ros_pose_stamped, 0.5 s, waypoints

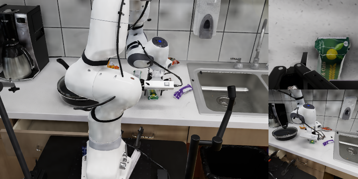R 453 -167 208, 30 4 -95, -11 99 1, 79. Camera -715 -143 950, 85 5 -52, 7 -100 1
pose: {position: {x: 0.4532, y: -0.1673, z: 0.2084}, orientation: {x: -0.053, y: 0.987, z: 0.012, w: 0.154}}
gripper: {position: 0.0786}

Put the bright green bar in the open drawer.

pose: {position: {x: 0.4600, y: -0.1686, z: 0.2045}, orientation: {x: -0.057, y: 0.985, z: 0.009, w: 0.163}}
gripper: {position: 0.0751}
